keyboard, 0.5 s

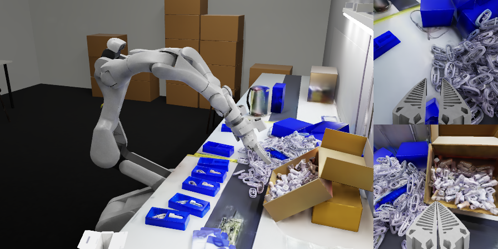R 374 696 1411, 61 79 -8, -17 4 -98, 0. L 319 772 1844, 37 90 23, 53 0 -85, 45. Base. Camera 836, 0 34 94, 100 0 0

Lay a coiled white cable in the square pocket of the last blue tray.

R> a8 r2 s8 e1 L> a3 r1 s9 e1 x1 B 10 2 1.4
